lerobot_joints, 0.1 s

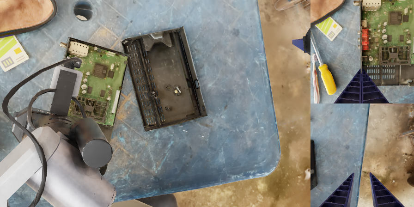R joints 0 -49 -5 -117 -47 86 -78, 312 -380 140, 31 2 -95, 9 -100 0, 35. L joints -4 31 -43 -129 4 88 60, 243 128 73, 36 -7 -93, -38 -92 -8, 3. Camera 187 174 867, 6 -29 -95, -18 -94 28
{"right_j1.pos": 0.1, "right_j2.pos": -49.2, "right_j3.pos": -5.3, "right_j4.pos": -117.3, "right_j5.pos": -47.4, "right_j6.pos": 86.5, "right_j7.pos": -78.4, "right_grip.pos": 34, "left_j1.pos": -3.5, "left_j2.pos": 31.2, "left_j3.pos": -43.0, "left_j4.pos": -129.4, "left_j5.pos": 3.6, "left_j6.pos": 88.3, "left_j7.pos": 59.7, "left_grip.pos": 2}

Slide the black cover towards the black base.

{"right_j1.pos": 0.1, "right_j2.pos": -49.2, "right_j3.pos": -5.3, "right_j4.pos": -117.3, "right_j5.pos": -47.4, "right_j6.pos": 86.5, "right_j7.pos": -78.4, "right_grip.pos": 35, "left_j1.pos": 1.6, "left_j2.pos": 29.8, "left_j3.pos": -41.7, "left_j4.pos": -130.1, "left_j5.pos": 0.7, "left_j6.pos": 87.2, "left_j7.pos": 53.6, "left_grip.pos": 0}
